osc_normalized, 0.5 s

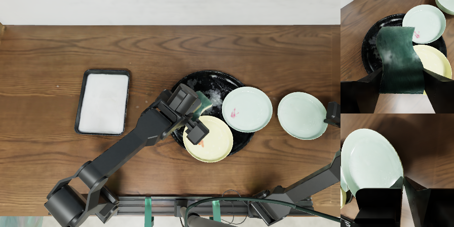R 297 -529 61, 21 39 -90, -22 -88 -43, 2. L 287 -17 153, 39 -40 -83, -73 -68 -1, 56. Camera 31 39 910, 32 1 -95, 1 -100 0

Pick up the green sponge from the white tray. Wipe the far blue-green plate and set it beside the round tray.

[-0.003, -0.002, -0.201, -0.004, -0.001, 0.002, 1.00, 0.000, 0.000, 0.000, 0.000, 0.000, 0.000, -0.21]
